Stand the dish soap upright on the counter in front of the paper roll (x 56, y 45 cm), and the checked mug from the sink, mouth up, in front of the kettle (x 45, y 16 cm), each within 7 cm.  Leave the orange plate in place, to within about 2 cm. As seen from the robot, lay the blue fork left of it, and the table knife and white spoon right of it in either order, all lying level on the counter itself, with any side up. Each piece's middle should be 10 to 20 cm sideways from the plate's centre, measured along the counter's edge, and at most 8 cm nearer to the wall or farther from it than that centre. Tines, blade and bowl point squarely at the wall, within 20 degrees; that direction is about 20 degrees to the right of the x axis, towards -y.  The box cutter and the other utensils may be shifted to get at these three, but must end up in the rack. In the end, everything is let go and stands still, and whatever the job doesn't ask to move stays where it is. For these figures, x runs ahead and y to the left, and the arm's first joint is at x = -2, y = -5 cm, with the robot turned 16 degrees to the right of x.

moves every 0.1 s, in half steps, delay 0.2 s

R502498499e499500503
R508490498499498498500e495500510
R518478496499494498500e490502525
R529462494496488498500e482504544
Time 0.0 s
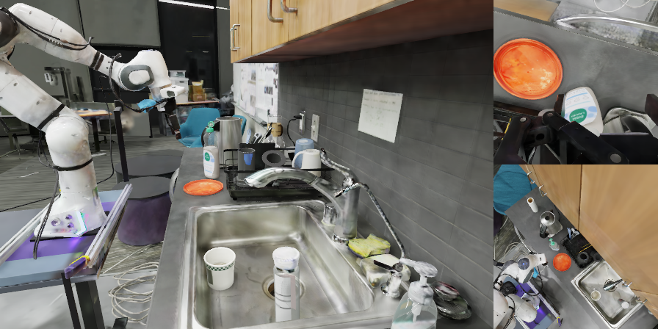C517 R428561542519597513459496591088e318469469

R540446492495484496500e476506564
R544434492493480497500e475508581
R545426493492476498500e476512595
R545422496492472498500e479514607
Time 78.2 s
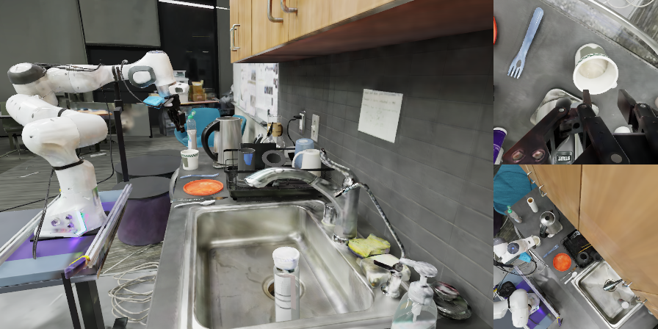C517 R424559576517597519437496578036e298511531

done
